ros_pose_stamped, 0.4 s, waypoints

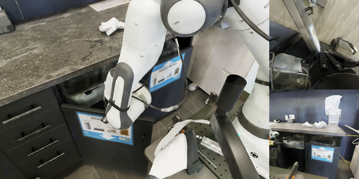R 434 326 -205, 21 9 -97, -40 92 0, 0. Camera -100 553 581, 58 -40 -71, -57 -82 0
pose: {position: {x: 0.4338, y: 0.3260, z: -0.2046}, orientation: {x: -0.204, y: 0.972, z: 0.021, w: 0.112}}
gripper: {position: 0.0000}

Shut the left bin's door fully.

pose: {position: {x: 0.5170, y: 0.2091, z: -0.1937}, orientation: {x: -0.106, y: 0.961, z: 0.027, w: 0.255}}
